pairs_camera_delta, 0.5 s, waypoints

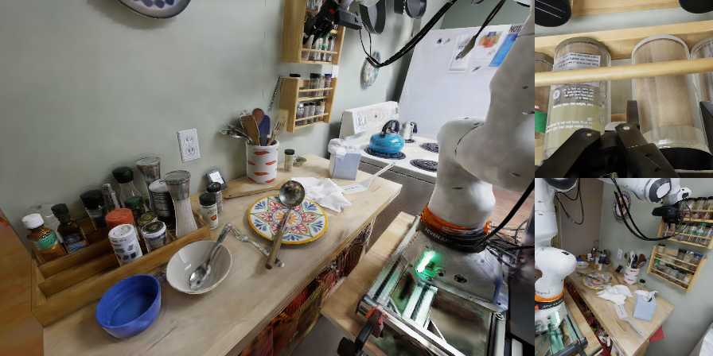R 172 -575 897, -47 36 80, -79 23 -57, 45. Camera 456, 3 -89 -46

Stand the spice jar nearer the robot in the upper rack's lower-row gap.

position x=+1 y=-3 z=+12 rotation rx=-1.3 ry=+3.4 rz=-0.5 grip=-40
